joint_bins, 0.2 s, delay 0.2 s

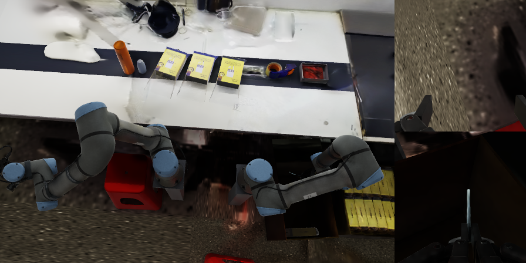R joints -160 -158 -107 -37 117 -149, 122 -592 -322, 26 60 -76, 94 -35 5, 6. L joints 24 -118 -100 -28 74 39, -99 943 111, 9 46 -88, 95 -31 -7, 88. Camera -328 45 1475, 37 3 -93, 8 -100 0

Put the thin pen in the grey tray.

130 148 128 105 129 134 0 128 128 128 128 128 128 255
